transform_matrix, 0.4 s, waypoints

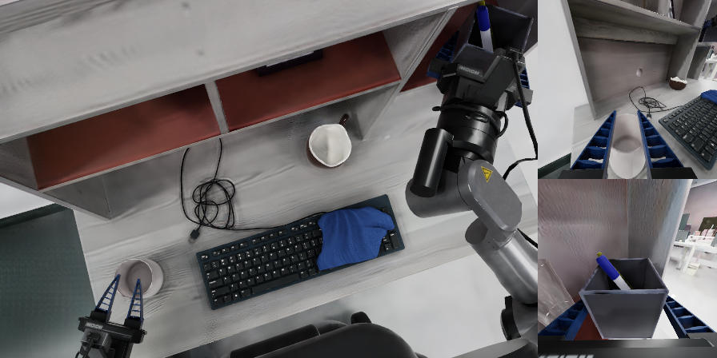R 450 -476 355, 76 -61 -20, -62 -78 1, 101. L 281 246 128, 87 -50 -4, -50 -87 0, 36. Camera 200 -18 1065, 21 -7 -98, -30 -95 0
right matrix: 0.166 -0.625 0.763 0.450 -0.121 -0.781 -0.613 -0.476 0.979 0.009 -0.205 0.355; gripper: 0.101
left matrix: 0.037 -0.498 0.866 0.281 -0.021 -0.867 -0.498 0.246 0.999 0.000 -0.043 0.128; gripper: 0.036

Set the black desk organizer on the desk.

right matrix: 0.164 -0.632 0.757 0.452 -0.128 -0.775 -0.619 -0.478 0.978 0.005 -0.207 0.355; gripper: 0.047
left matrix: 0.037 -0.497 0.867 0.281 -0.021 -0.868 -0.497 0.247 0.999 0.000 -0.043 0.128
